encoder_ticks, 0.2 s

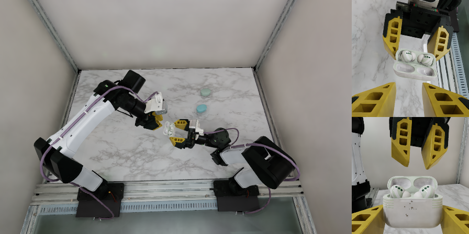R joints 37 82 13 82 -42 8, 192 -21 223, 19 97 17, 98 -19 1, 58. L joints -34 89 93 -72 40 47, 210 28 270, -15 -69 -71, -99 6 15, 27. Camera -147 -17 938, 50 -2 -87, -3 -100 1
2472,2983,2195,2986,1568,2142,58,1666,3066,3101,1227,2504,2584,27

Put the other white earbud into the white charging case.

2473,2979,2196,2946,1562,2137,17,1668,2991,3019,1360,2513,2379,27
